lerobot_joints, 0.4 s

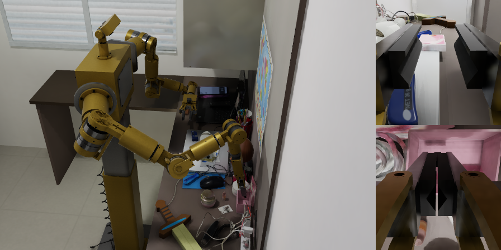R joints -31 70 64 -59 28 98 25, 614 -274 82, 23 1 -97, -1 -100 -2, 1. L joints -79 -75 67 -72 78 -101 -68, 296 256 123, 0 -100 -3, -100 0 -1, 29. Camera 485 -1560 1322, -8 82 -56, 100 10 0
{"right_j1.pos": -31.3, "right_j2.pos": 70.0, "right_j3.pos": 63.5, "right_j4.pos": -59.5, "right_j5.pos": 28.4, "right_j6.pos": 98.3, "right_j7.pos": 25.3, "right_grip.pos": 1, "left_j1.pos": -79.0, "left_j2.pos": -74.5, "left_j3.pos": 66.7, "left_j4.pos": -72.3, "left_j5.pos": 77.9, "left_j6.pos": -100.8, "left_j7.pos": -67.7, "left_grip.pos": 31}

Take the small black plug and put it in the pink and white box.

{"right_j1.pos": -34.2, "right_j2.pos": 70.8, "right_j3.pos": 63.3, "right_j4.pos": -56.6, "right_j5.pos": 27.3, "right_j6.pos": 93.6, "right_j7.pos": 24.7, "right_grip.pos": 0, "left_j1.pos": -79.0, "left_j2.pos": -74.5, "left_j3.pos": 66.7, "left_j4.pos": -72.3, "left_j5.pos": 77.9, "left_j6.pos": -100.8, "left_j7.pos": -67.7, "left_grip.pos": 33}
